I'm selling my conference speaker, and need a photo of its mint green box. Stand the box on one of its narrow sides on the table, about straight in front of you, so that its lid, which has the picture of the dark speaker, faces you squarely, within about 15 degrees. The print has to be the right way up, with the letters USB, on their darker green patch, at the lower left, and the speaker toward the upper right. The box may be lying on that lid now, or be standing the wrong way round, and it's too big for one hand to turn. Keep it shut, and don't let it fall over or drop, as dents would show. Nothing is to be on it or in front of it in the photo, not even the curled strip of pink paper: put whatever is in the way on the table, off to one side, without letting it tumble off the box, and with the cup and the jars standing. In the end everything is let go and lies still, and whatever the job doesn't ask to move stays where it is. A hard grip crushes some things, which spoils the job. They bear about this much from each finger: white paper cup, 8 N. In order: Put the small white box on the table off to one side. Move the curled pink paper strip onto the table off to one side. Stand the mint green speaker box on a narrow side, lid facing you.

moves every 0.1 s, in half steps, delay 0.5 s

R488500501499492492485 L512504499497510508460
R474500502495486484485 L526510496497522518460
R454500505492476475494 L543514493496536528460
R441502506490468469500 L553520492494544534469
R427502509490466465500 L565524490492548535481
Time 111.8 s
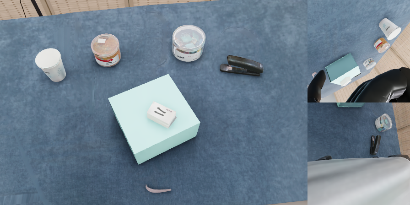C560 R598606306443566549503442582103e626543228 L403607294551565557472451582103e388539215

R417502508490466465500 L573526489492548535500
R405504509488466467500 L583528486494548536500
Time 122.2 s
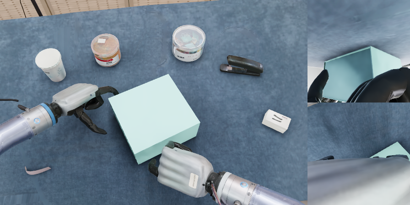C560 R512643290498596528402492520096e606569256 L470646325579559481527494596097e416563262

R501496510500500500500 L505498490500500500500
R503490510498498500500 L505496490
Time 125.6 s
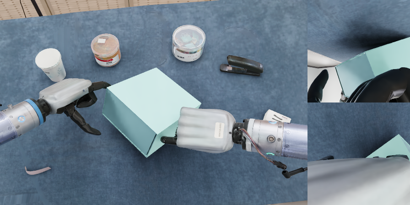C560 R520629301481598500403481514097e605541268 L468629318576563482523501597098e407538260

R502482496466542526500 L525456484465482518500
R500482498466544524500 L525460486465482518500
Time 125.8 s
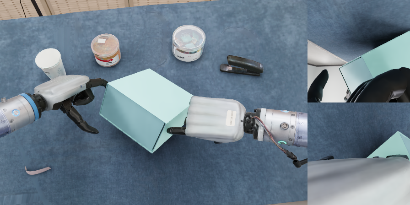C560 R523625304473596495405475520097e605539268 L468623316574565480519509598098e407528259

R500484500465544520500 L529464486465482518500
R498484502463542517500 L533468488463482517500
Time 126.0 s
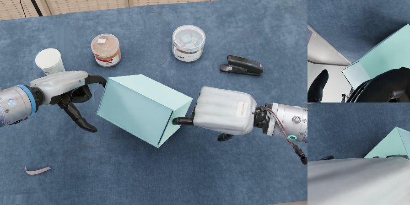C560 R526623305463592490411468532097e608540266 L469618314571567477513520597098e411517259

R498488504461534515500 L533474492465482516500
R498490506463526511500 L533482490465484512500
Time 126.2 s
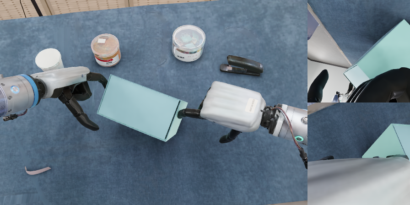C560 R526621305453587486420465549097e610542262 L470614313568569474504532595098e418507260

R499492510469512508500 L529490490469486508500
R499494510472502506500 L526494496474486502500
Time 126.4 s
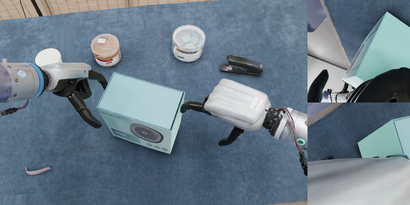C560 R527620305445582484431467565097e613543259 L472611311565569469495545589098e427500261

R501498508482496501500 L524496498482490499500
R500498504490492499500 L518496499488492497500
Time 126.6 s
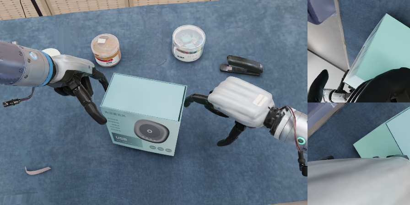C560 R527619306439577481443473578097e614542258 L475608311563569465485555582098e435496262

R496500500494492500500 L514496501494496498500
R496500498 L514494503
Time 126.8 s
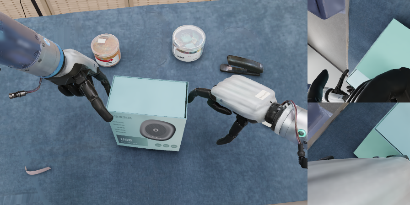C560 R528618308434571475449483585097e614538259 L477607310563567460478565573098e441497264

R494500494 L512494503
R494500494 L514494505
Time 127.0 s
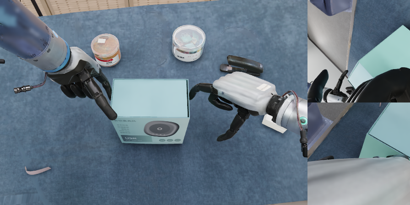C560 R528618309434569471449487585097e613537260 L477607310563565458476568569098e442498265

R494500494 L514494505
R494500494 L512494505
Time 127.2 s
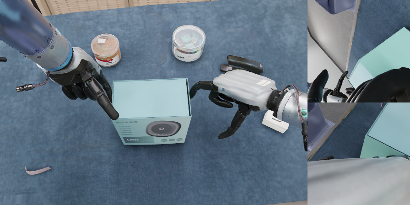C560 R529618310434568468448489584097e613535260 L478607309564564457475570567098e442498266

R494500494 L512496503
R494500494 L512496503
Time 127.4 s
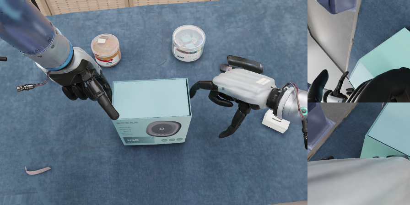C560 R529618310435569468447489584097e612535260 L478607309564564457474570567098e442499266

R494500494 L512496503
R494500494 L512496503
R494500494 L512496503
R494500494 L510496503
R494500494 L510496503
R494500494 L512496503
R494500494 L512496505
R494504494 L510502505
R494510494 L510508503
R492510493 L510506503
R492504493 L510502503
R494500494 L506500502
R498498494 L500498502
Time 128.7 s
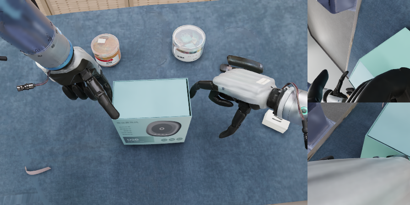C560 R529618310435569468447489584097e612535260 L478608309564564457474570567098e442499266

R504498496 L494498502
R510498501 L488498501500498500500
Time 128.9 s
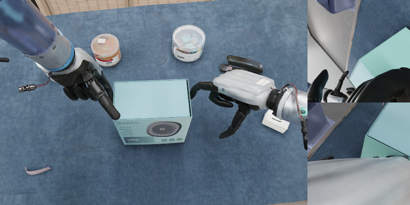C560 R529619310435569468447489584097e612536260 L478608309564564457475570567098e442499266

R524492494 L478484496
R537486485 L469472490
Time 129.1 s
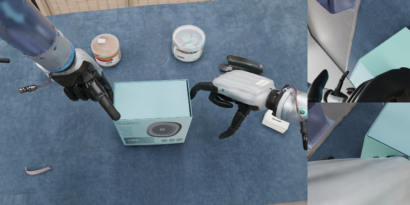C560 R529619310435569468447489584097e612536260 L478609309564564457475570567098e442499266

R570470467 L443440480
R595454455 L424416471
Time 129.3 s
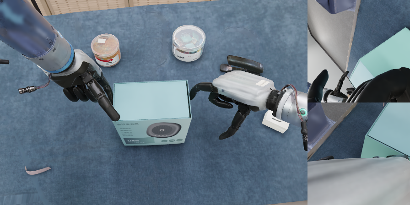C560 R529619310435568467446489584097e612536260 L478608309564563457475570567098e442499266

R606452451 L418408468
R596452451 L426416463
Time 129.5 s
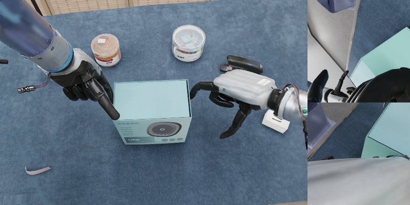C560 R531617309434568467446488583097e613534259 L477606309565563458475570567098e440498265

R567468463 L448442470
R542482477 L465468480
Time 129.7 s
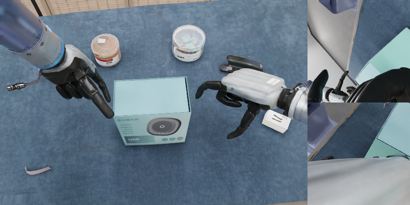C560 R536614307434567467447488584097e615529256 L473601307565563457476570567098e437495261

R519494487 L481488487
R510502497 L486498493
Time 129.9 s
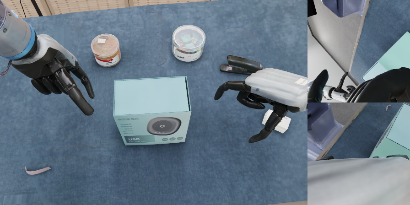C560 R546608302434567467447488584097e616521250 L466592305564564458475570567098e432491254

R506506496 L492502495
R506506496 L490502497
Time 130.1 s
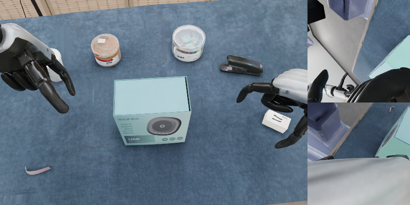C560 R554604298434568467446488583097e616515246 L460584301565563458475570567098e429488248

R506506498 L490504497
R506504498 L492502499
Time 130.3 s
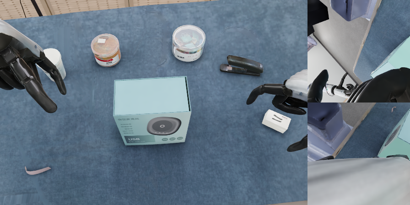C560 R555603297435568467446488583097e616514245 L459583301565563458475570567098e428487247

R504504498 L496502500
R502502498
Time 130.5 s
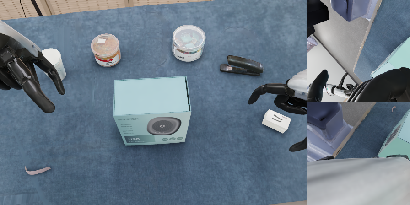C560 R555603297435568467446488583097e616514245 L459583301565563458475570567098e428487247

hold
hold
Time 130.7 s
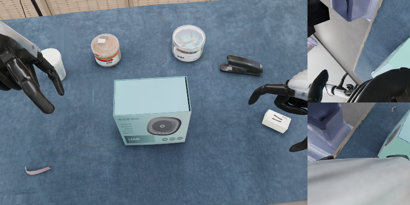C560 R555603297435568467446488583097e616514245 L459583300565563458475570567098e428487247

hold
hold
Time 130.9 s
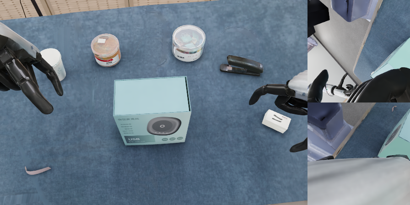C560 R555603297435568467446489583097e616514245 L458583300565563458475570566098e428487247

hold
hold
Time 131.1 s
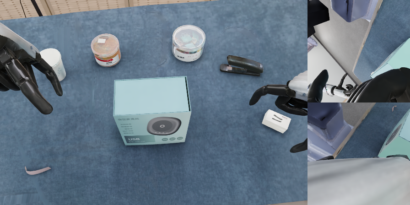C560 R556603297435568467446489584097e616514245 L458583300565564458474570566098e428487247

hold
hold
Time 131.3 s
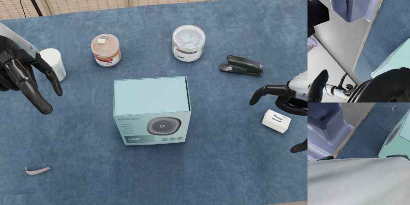C560 R556603297435568467446489584097e616514245 L458583300564564458474570566098e428487247

hold
hold
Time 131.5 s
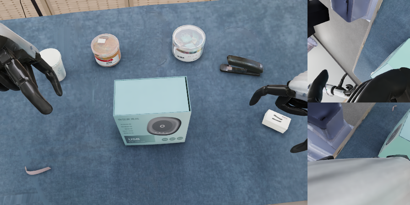C560 R556603297435568467446489584097e616514245 L458583300564564458474570566098e428487247

hold
hold
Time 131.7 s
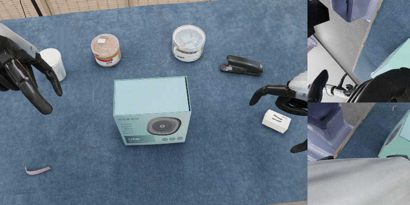C560 R556603297435568467446489584097e616514245 L458583300564564458474570566098e428487247

hold
hold
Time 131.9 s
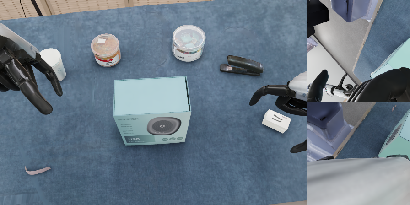C560 R556603297435568467446489584097e616514245 L458583300564564458474570566098e428487247

done
